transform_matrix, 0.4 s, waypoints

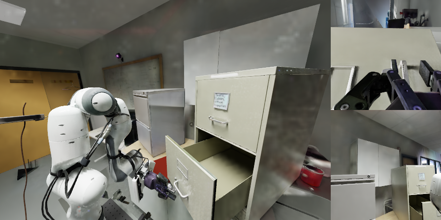R 255 -291 220, -2 -100 0, 1 0 -100, 40. Camera -89 -497 730, 81 54 -23, 54 -84 -5
matrix: -1.000 0.005 -0.017 0.255 0.017 0.004 -1.000 -0.291 -0.005 -1.000 -0.004 0.220; gripper: 0.040

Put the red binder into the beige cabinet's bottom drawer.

matrix: -1.000 -0.003 -0.015 0.269 0.015 -0.002 -1.000 -0.253 0.003 -1.000 0.002 0.214
